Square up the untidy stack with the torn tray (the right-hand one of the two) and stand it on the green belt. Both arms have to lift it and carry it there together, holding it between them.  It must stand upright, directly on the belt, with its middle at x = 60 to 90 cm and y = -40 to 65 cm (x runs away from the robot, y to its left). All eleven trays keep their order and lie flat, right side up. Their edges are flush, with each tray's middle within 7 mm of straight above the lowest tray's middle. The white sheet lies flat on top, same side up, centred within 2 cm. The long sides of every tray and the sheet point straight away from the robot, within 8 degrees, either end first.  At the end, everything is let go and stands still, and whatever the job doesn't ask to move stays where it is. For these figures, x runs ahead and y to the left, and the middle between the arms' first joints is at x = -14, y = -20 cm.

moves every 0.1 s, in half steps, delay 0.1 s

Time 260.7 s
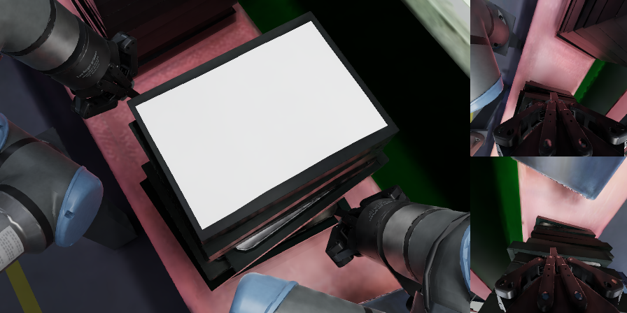C571 R536655278483594531424508435000 L462648324529595510554475580000

R486482503497506501500 L528486516499516494500
R487482501497506501500 L526486514499516494500
R487480501497506501500 L526488514500514496500
R487480501497506501500 L529488514500514496500
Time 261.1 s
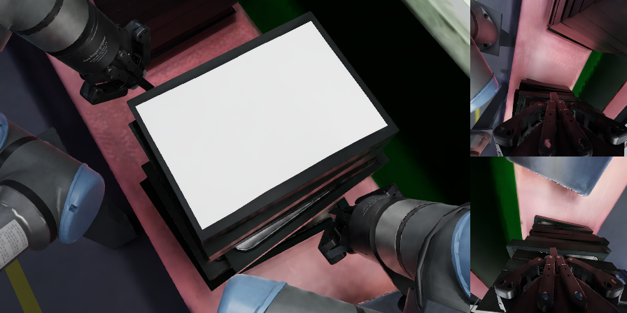C571 R534652278484594529422506438000 L467646326533594506561474575000

R486480503497506501500 L529488514499514494500
R486482503497506501500 L530488512498516496500
R486482503 L527488513499516494500
R487482501497506501500 L529488514498514496500
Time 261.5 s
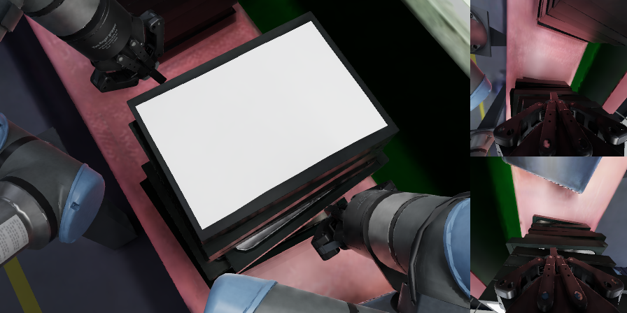C571 R531650279484595528420504441000 L472644329536593503567472569000

R487480501497506501500 L529488511498514496500
R486480503497506501500 L530486512498514496500
R486482503498504499500 L529486511498514496500
R486482503497506501500 L530486512498514496500
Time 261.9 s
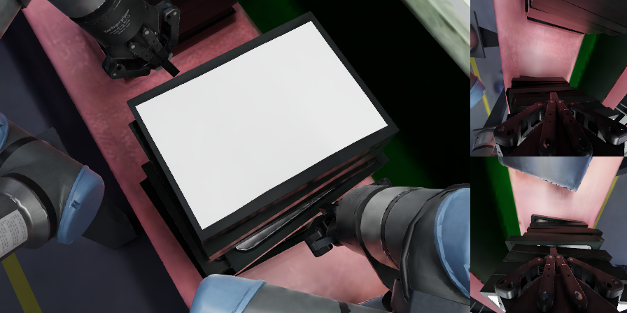C571 R529647279485595527418503443000 L477642331538593498572472563000

R487482501497506501500 L529488511498514496500
R487482501 L528490508498512496500
R489484502498504499500 L523490508498510496500
R491486504 L520492506497510498500
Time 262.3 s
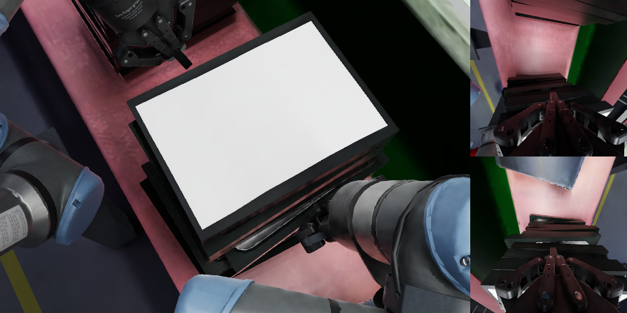C571 R527644279485595526416502446000 L482640332539592494576471558000

R491488504498504499540 L517492506497510498500
R492488502500502500540 L518492505497508498500
R492488502499504502540 L516492505497506498500
R493488500499502502540 L515494502498506496500
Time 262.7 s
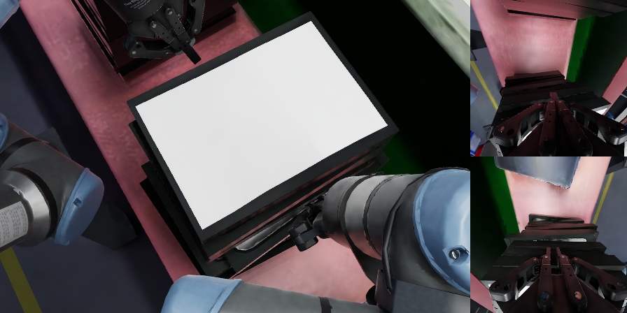C571 R525642279486596525415501448021 L485639334540591490579471554000

R492490502499502502540 L514494504497506498500
R493492503500502500540 L512494503498506499500
R496492502500502500536 L510496504498506499500
R496492502500502500523 L508496503
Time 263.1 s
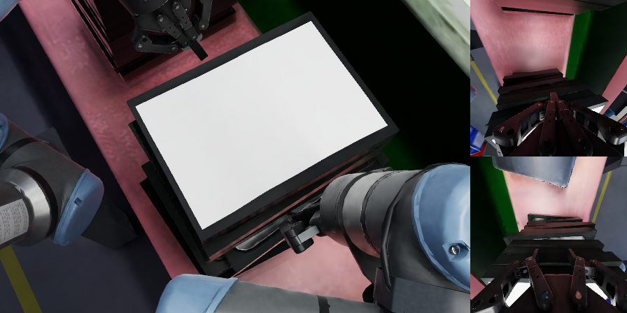C571 R524641279486596525414500449071 L487638334541590487581471552000

R496492500500500500511 L508496503497504498500
R494494501 L510496504
R496494500 L509498501498504499500
R496494502500502500500 L508498503
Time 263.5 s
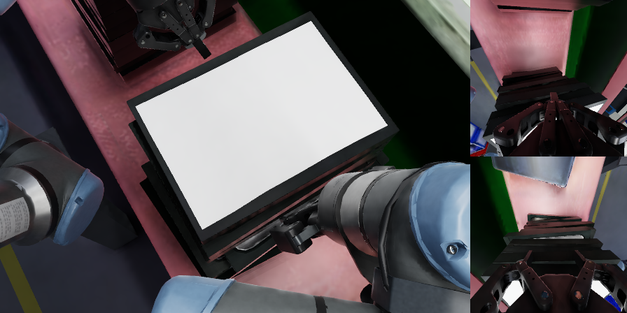C571 R524640279486596524414500449088 L488637335541590485582471550000

R496494502 L506496502499504497500
R496494502 L505496503
R497494501 L506496502
R497494501 L505498503498502499500
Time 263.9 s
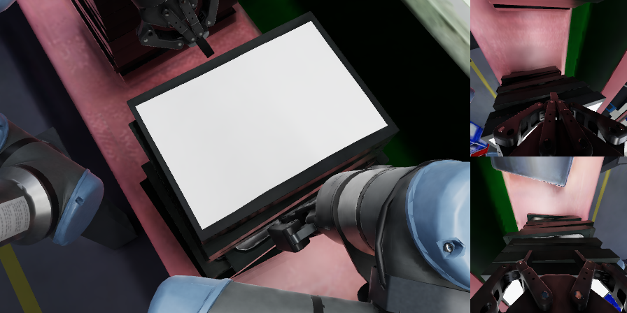C571 R523640279486596524413500450088 L489637335542589483582471549000

R497494501 L506498502
R497494501498502499500 L506496502
R497494501 L506496502498502499500
R496494502 L506496502
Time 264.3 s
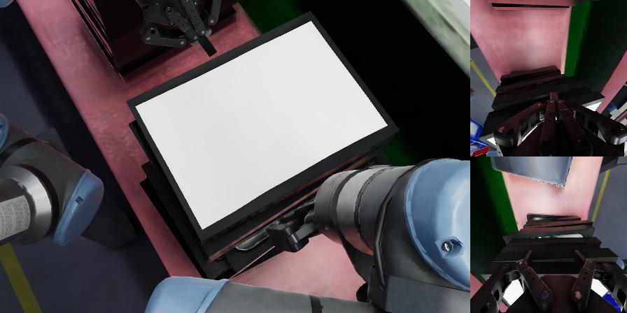C571 R523639279486596524413500451088 L490636335542589482583471548000

R496496502 L506498502498504499500
R496494502 L505498503
R499496502 L503498502
R499496502
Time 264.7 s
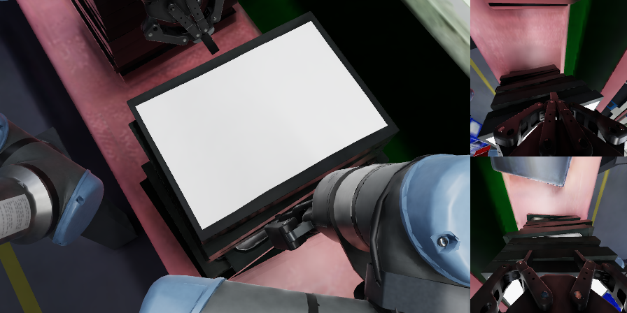C571 R522639280486596524413500451088 L491636336542589481583471547000

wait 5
R496498507 L506500490
R491498513 L512500481
R488492519 L515494476
R490486520 L513490480
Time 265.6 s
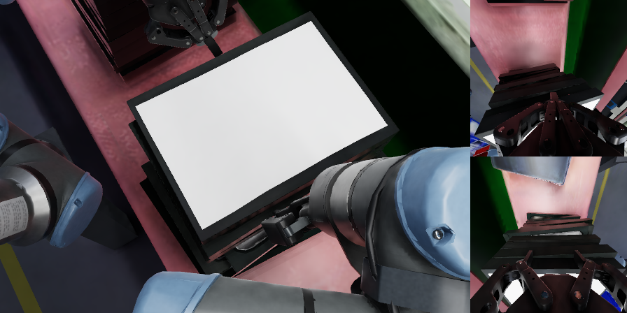C571 R521638281486596524413500451088 L493636333542589481583471547000

R496484510500498500500 L505488482500498500500
R501488498500494500500 L496490483500494500500
R502492494502492501500 L492496476498494499500
R501494491502490501500 L490500475498492499500
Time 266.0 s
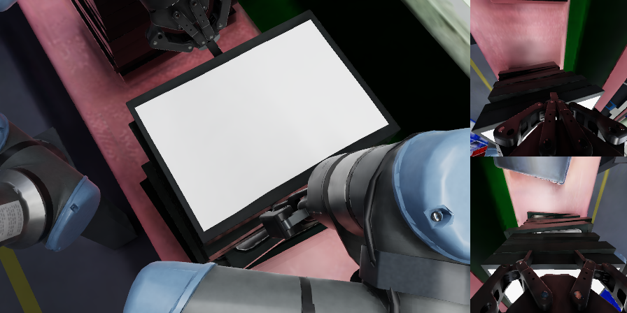C571 R521636282487596523414500449088 L493634331542589482582471549000

R500502496502494501500 L495506482
R499510497 L496508491
R502514494 L496510502
R508512488 L491510511
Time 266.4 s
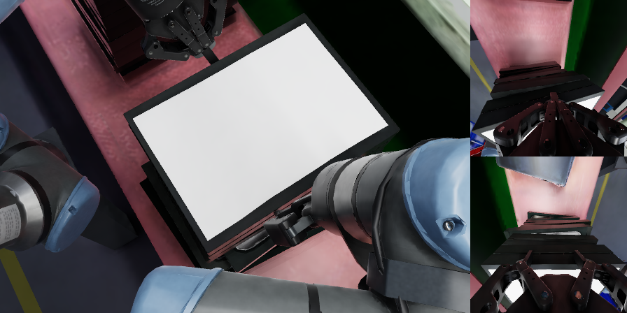C571 R522637281486596523415500447088 L492634329543589483581470551000

R510516485 L490516515
R510522485 L491522513
R505528492 L497528505
R502530497 L499530502
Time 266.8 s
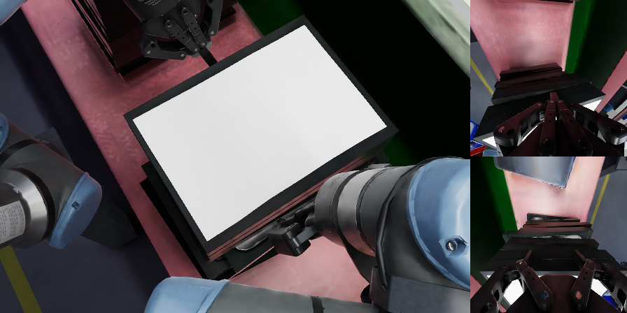C571 R523639278485596523415500447088 L490637331543589483581470551000

R497532505 L503532495
R495534508 L505532492
R495526508 L505522492
R494508510 L506506490
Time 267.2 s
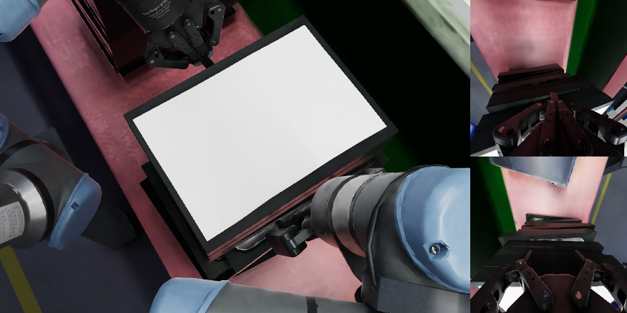C571 R522644279485596524415500447088 L491642330543588483581470551000

R491490513 L509492487
R489484514499504502500 L510490495500504500500
R491488511499508502500 L510490511500508500500
R487494513502510501500 L510496514498512499500
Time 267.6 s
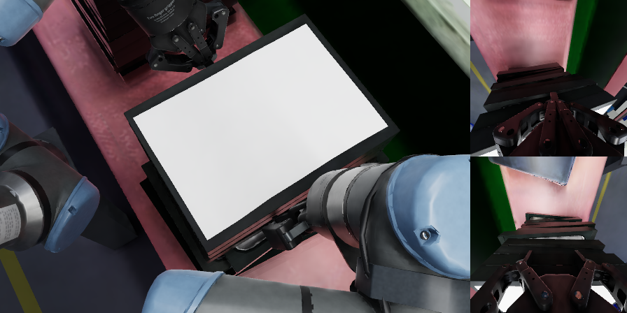C571 R521644281486596523415500448088 L492641329543589483581470550000

R487496513502510501500 L510498514497512501500
R492504509503506499500 L506506509497506501500
R495508504 L502508504
R502512497 L497510505
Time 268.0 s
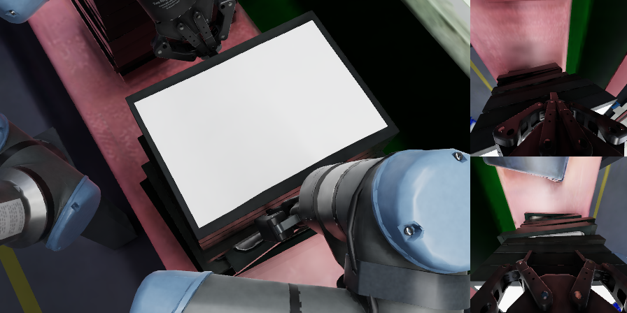C571 R520644282487596524412500453088 L494641332541589480584471546000

R505510489 L492508512
R508516484 L492516516
R510524485 L493524515
R505530492 L497530508
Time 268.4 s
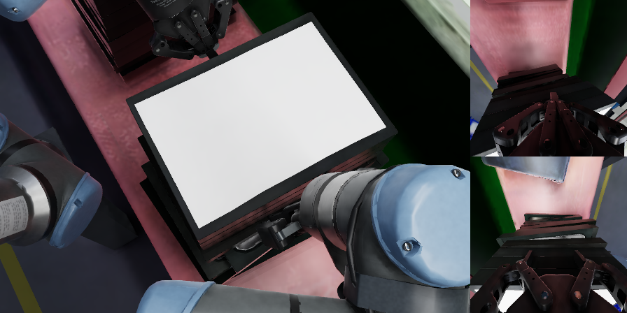C571 R521646280487596525412500452088 L493643334542589480584471546000

R502532497 L499532502
R498534503 L502532494
R495534508 L504534490
R495526508 L505524492
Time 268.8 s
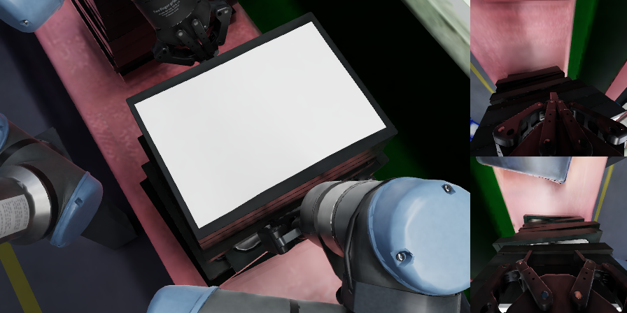C571 R521651280487596525412500452088 L493648334542589480584471546000

R494506510 L508508488
R494490513 L507492485
R494484506497498501500 L503488481
R498490496497496501500 L497490482501496498500
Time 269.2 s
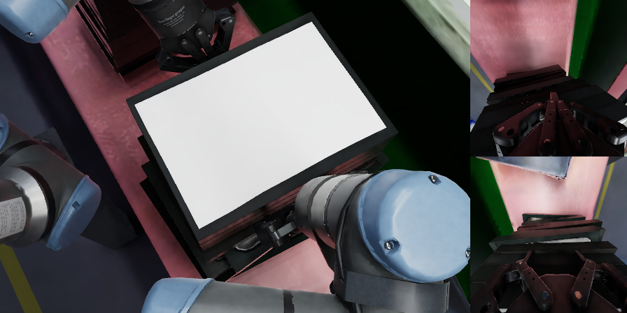C571 R520652282487596524412500452088 L494650332542589480584471546000

R498494492500494500500 L493494477
R498494492502494501500 L494498475500494500500
R500502493 L496504483
R498508496 L498510489
